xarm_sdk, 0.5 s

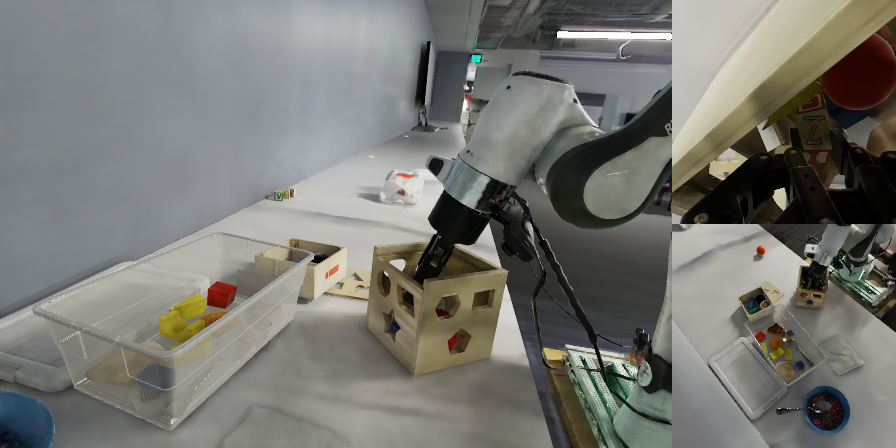R 384 -3 80, 34 -9 -94, 10 99 -6, 30. Camera 365 607 357, 23 -93 -29, -96 -26 8
arm.set_servo_cartesian([384.2, -3.4, 79.8, -176.5, 20.2, 175.5])
arm.set_gripper_position(288)

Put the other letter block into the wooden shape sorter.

arm.set_servo_cartesian([384.0, -4.4, 78.0, -176.6, 21.2, 175.2])
arm.set_gripper_position(0)
